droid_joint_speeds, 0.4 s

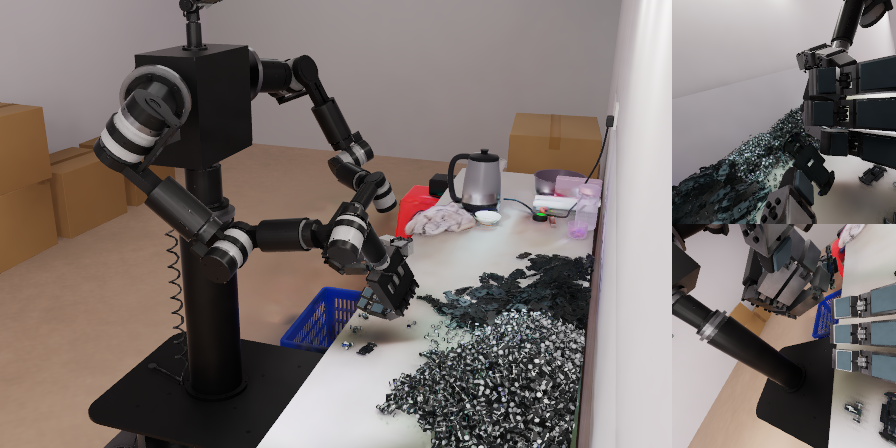R joints 137 -79 -70 -55 19 90 15, 449 -112 202, -91 41 -3, -1 4 100, 77, tips -110 -54 138, -132 -139 137, -108 -161 136, -83 -180 129. L joints -109 -65 -58 79 -88 -58 -15, 446 -10 167, 99 -11 -12, -8 -96 27, 20, tips -111 69 129, -104 106 123, -69 110 122, -48 130 115. Camera 932 -1682 907, -32 88 -34, 94 34 0

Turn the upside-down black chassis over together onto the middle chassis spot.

[0.00, 0.00, 0.00, 0.00, 0.00, 0.00, 0.00, 0.33, 0.000, 0.000, 0.000, 0.000, 0.000, 0.000, 0.000, 0.000, 0.000, 0.000, 0.000, 0.000, -0.65, -0.28, 0.45, -0.29, 0.56, -0.59, 0.22, 0.84, 0.000, 0.000, 0.000, 0.000, 0.000, 0.000, 0.000, 0.000, 0.000, 0.000, 0.000, 0.000]
